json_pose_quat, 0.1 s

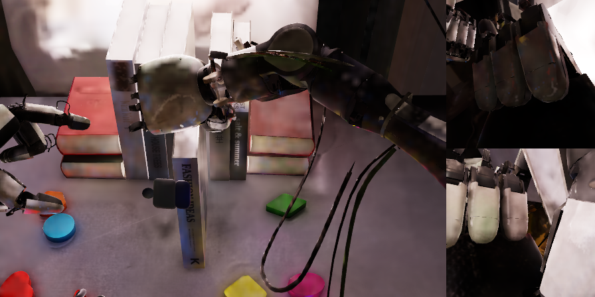R 495 -37 234, 16 -1 -99, -1 -100 1, 31, tips 39 101 71, 42 44 77, 25 77 8, 41 75 -4, 54 73 -18. L 450 130 197, -23 -97 -5, 87 -23 45, 96, tips 30 -133 79, 29 -9 84, 24 -73 13, 39 -71 1, 53 -71 -12. Camera -119 -83 796, 71 0 -71, 0 -100 0
{"right": {"position": [0.495, -0.037, 0.234], "rotation": [0.006, 0.997, -0.006, 0.079], "gripper": 0.031, "thumb": [0.039, 0.101, 0.071], "index": [0.042, 0.044, 0.077], "middle": [0.025, 0.077, 0.008], "ring": [0.041, 0.075, -0.004], "little": [0.054, 0.073, -0.018]}, "left": {"position": [0.450, 0.130, 0.197], "rotation": [0.541, 0.656, 0.306, -0.429], "gripper": 0.096, "thumb": [0.030, -0.133, 0.079], "index": [0.029, -0.009, 0.084], "middle": [0.024, -0.073, 0.013], "ring": [0.039, -0.071, 0.001], "little": [0.053, -0.071, -0.012]}}

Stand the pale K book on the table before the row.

{"right": {"position": [0.490, -0.037, 0.240], "rotation": [-0.001, 0.996, -0.013, 0.089], "gripper": 0.000}}
